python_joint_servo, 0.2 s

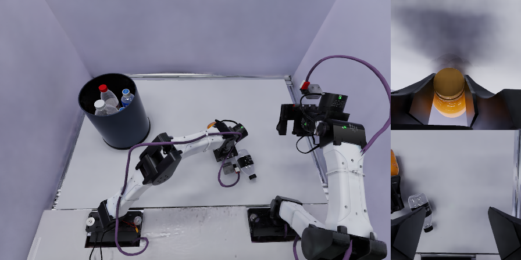R joints -14 61 69 -55 -10 -9, 265 -343 257, 70 1 -71, 1 -100 -1, 87. L joints -60 140 115 -53 -8 105, 320 -123 27, 24 -12 -96, -25 95 -18, 37. Camera -110 9 856, 52 -2 -85, -2 -100 1
right.servo_j([-0.236, 1.059, 1.213, -0.957, -0.176, -0.166])
right.gripper.move(0.087)
left.servo_j([-1.048, 2.438, 2.014, -0.922, -0.141, 1.839])
left.gripper.move(0.037)

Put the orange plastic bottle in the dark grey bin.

left.servo_j([-1.048, 2.421, 2.000, -0.909, -0.142, 1.835])
left.gripper.move(0.000)
